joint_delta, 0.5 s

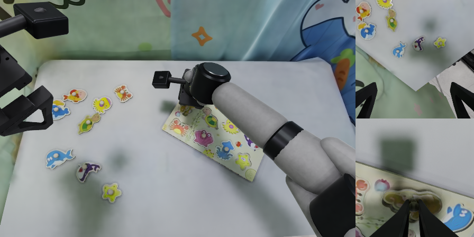R joints -46 23 -55 -73 -11 42 -59, 540 -124 31, 8 12 -99, 98 -21 5, 11. L joints -101 42 -80 -92 82 81 -23, 398 148 316, -2 -3 -100, -69 -72 3, 89. Camera 251 -48 607, 37 -7 -93, -5 -100 6

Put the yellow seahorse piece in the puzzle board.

R505508500495501494503489
